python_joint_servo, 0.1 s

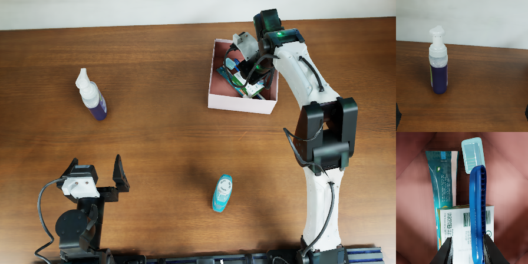R joints 9 136 117 -55 -9 -26, 524 -145 71, 27 19 -94, 59 -81 0, 24. L joints 1 1 1 -8 2 -4, 242 246 174, 99 -1 -14, 0 -100 9, 98. Camera 20 25 910, 36 -2 -93, -4 -100 0
right.servo_j([0.153, 2.374, 2.048, -0.958, -0.149, -0.446])
right.gripper.move(0.024)
left.servo_j([0.021, 0.017, 0.025, -0.144, 0.043, -0.067])
left.gripper.move(0.098)

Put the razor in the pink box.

right.servo_j([0.150, 2.361, 2.216, -1.153, -0.166, -0.467])
right.gripper.move(0.025)
